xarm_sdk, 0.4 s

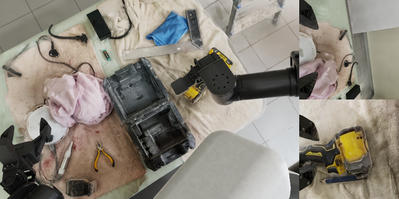R 317 -311 33, -3 -25 -97, 100 -4 -2, 53. L 494 325 170, 80 -24 -55, -29 -96 1, 92. Camera 196 35 1076, 16 -10 -98, -52 -86 0
right.set_servo_cartesian([317.1, -310.9, 32.9, -178.8, 14.7, 88.0])
right.set_gripper_position(490)
left.set_servo_cartesian([494.3, 324.8, 169.7, 179.5, -56.4, -16.2])
left.set_gripper_position(850)

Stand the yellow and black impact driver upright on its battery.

right.set_servo_cartesian([322.3, -311.5, 76.6, -179.6, 14.6, 87.8])
right.set_gripper_position(118)
